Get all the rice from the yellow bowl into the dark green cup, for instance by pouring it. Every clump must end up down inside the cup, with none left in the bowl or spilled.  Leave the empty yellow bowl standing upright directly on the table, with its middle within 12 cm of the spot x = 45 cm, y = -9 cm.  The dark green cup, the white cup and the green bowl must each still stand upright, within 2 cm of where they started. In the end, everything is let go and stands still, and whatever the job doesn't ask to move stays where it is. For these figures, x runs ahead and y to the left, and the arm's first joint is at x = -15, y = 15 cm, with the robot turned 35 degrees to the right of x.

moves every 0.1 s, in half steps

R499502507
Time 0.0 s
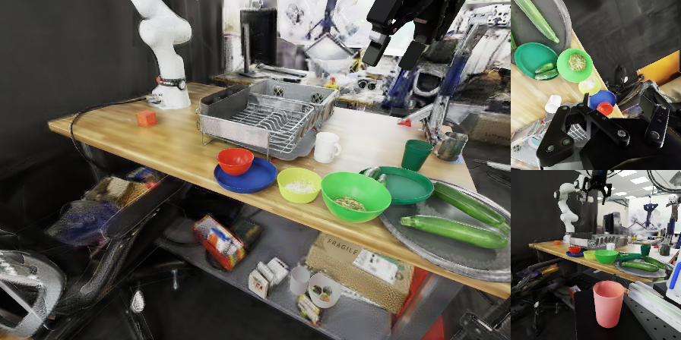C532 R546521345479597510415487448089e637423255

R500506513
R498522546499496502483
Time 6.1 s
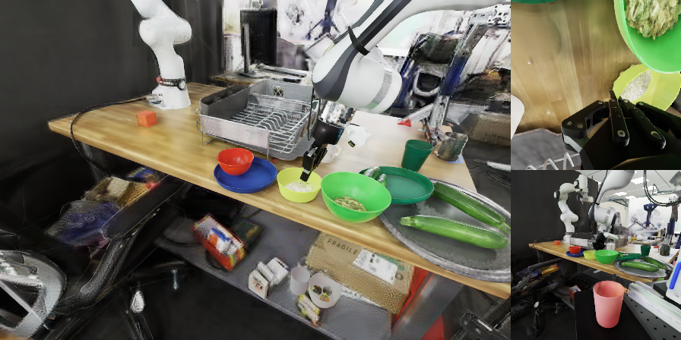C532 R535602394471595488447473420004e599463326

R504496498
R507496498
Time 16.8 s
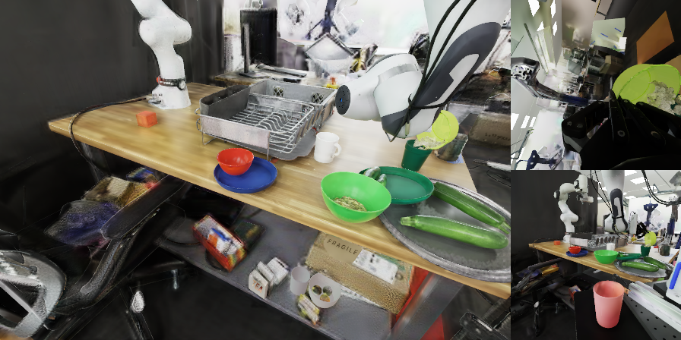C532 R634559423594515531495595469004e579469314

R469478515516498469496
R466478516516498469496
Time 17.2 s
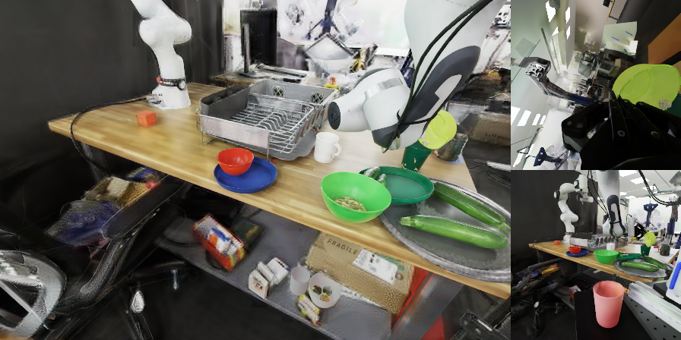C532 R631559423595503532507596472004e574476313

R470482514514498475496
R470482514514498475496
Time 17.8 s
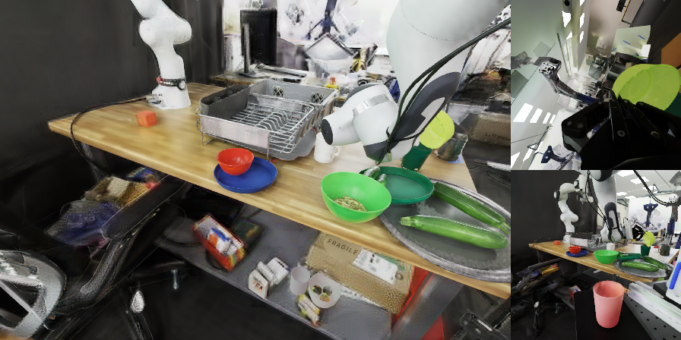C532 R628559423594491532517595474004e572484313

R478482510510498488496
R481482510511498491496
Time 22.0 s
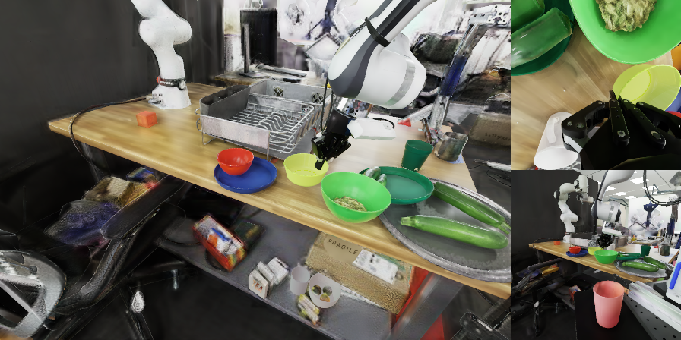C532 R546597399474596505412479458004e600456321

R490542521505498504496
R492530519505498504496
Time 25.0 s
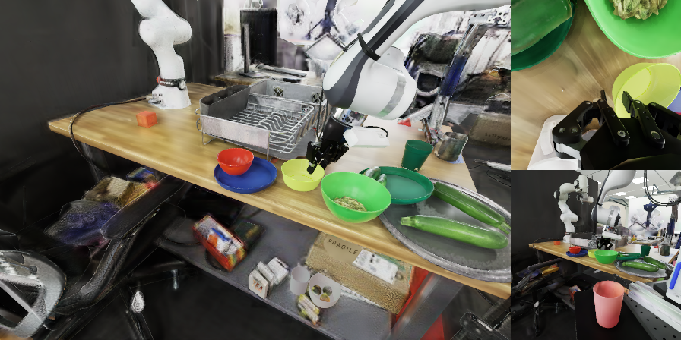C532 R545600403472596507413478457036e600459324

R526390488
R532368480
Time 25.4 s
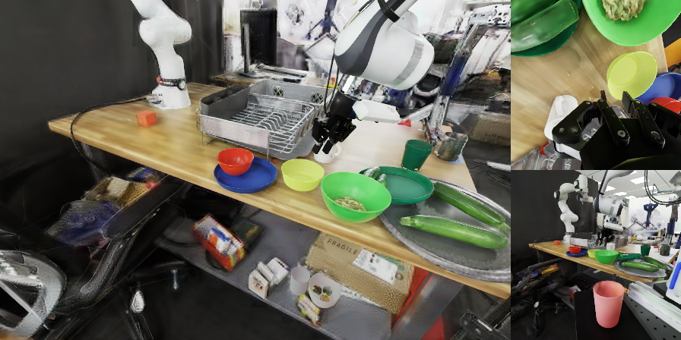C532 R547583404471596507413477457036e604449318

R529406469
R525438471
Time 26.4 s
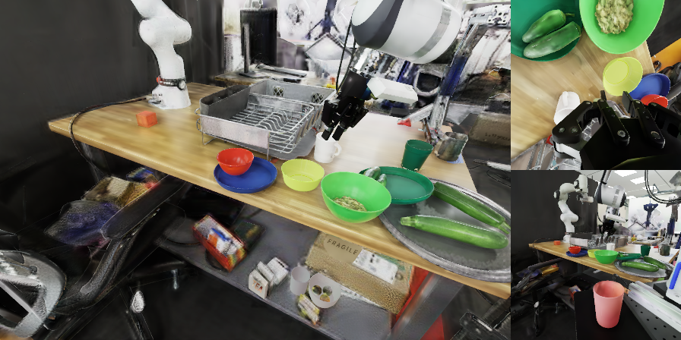C532 R550573400473596506413478457036e608442311

hold
hold
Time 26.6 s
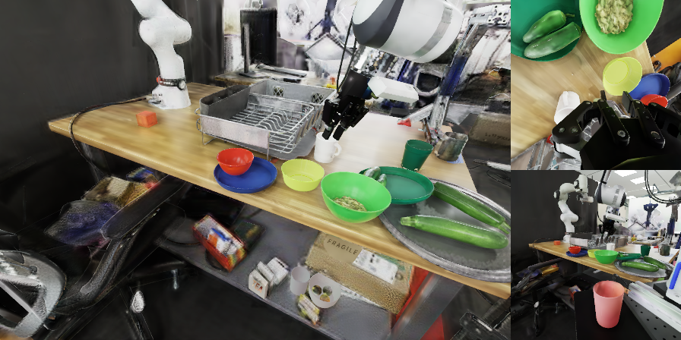C532 R550572400473596506413478457036e608442311

R499502504
R499502504
R499502504
R497502503
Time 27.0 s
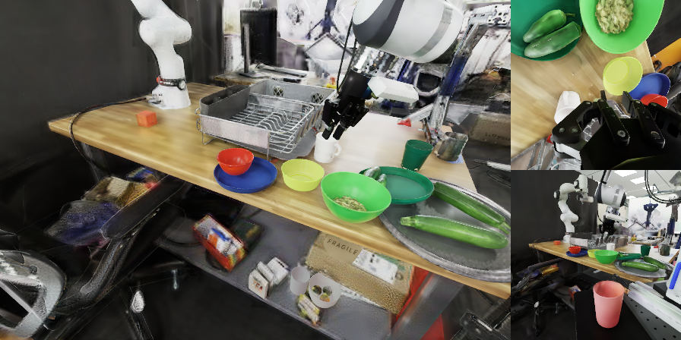C532 R550572400473596506413478457036e608442311

hold
hold
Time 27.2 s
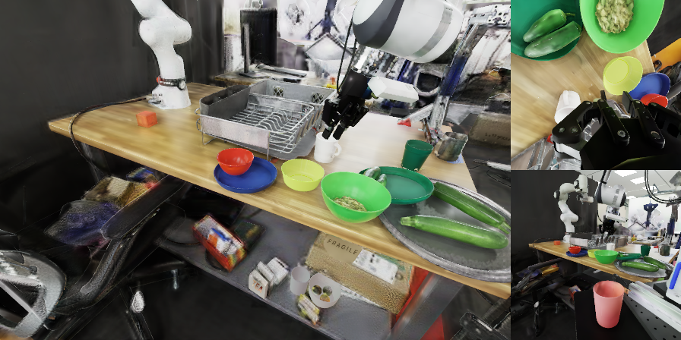C532 R550572400473596507413478457036e608442311

hold
hold
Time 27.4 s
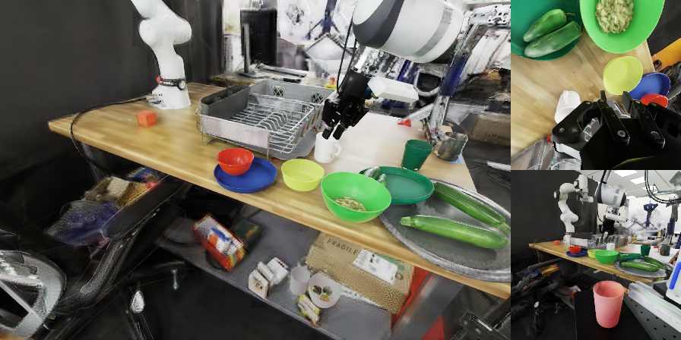C532 R550572400473596507413478457036e608442311

hold
hold
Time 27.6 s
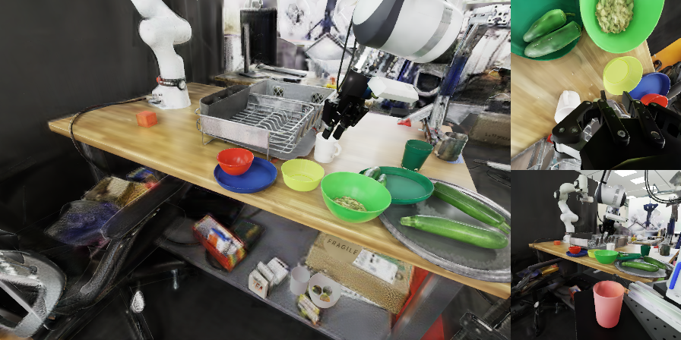C532 R550572400473596507413478457036e608442311

hold
hold
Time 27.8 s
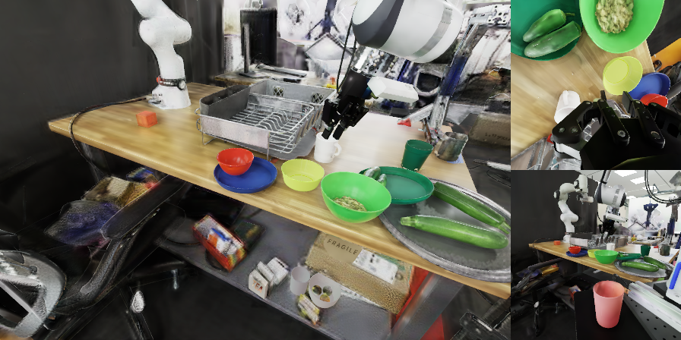C532 R550572400473596507413478457036e608442311

hold
hold
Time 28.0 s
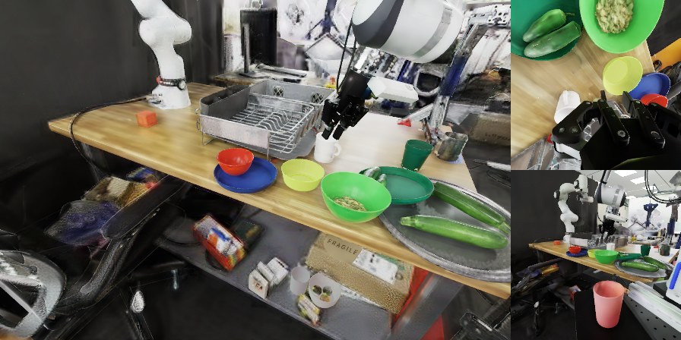C532 R550572400473596507413478457036e608442311

hold
hold
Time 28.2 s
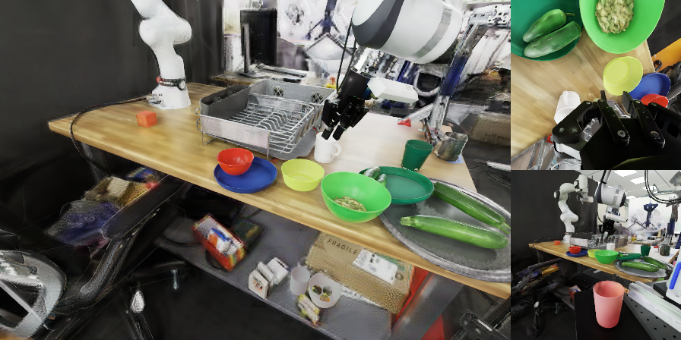C532 R550573400473596507413478457036e608442311

hold
hold
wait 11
done
